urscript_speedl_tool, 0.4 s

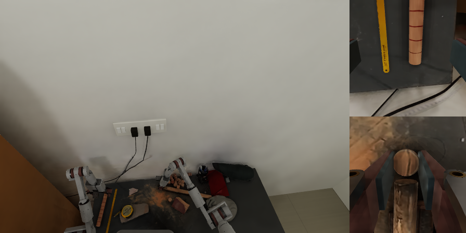R -72 1255 550, -26 96 5, 17 -1 99, 22. L -414 1163 445, 0 100 0, -100 0 -1, 78. Camera 1275, 2 72 70, 100 -2 0

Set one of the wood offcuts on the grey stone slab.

speedl(in_tool([0.048, -0.063, -0.100, 0.05, -0.03, -0.17]), a=5) # right
rq_move(220) # right
speedl(in_tool([0.000, 0.000, 0.000, 0.00, 0.00, 0.00]), a=5) # left
rq_move(1) # left
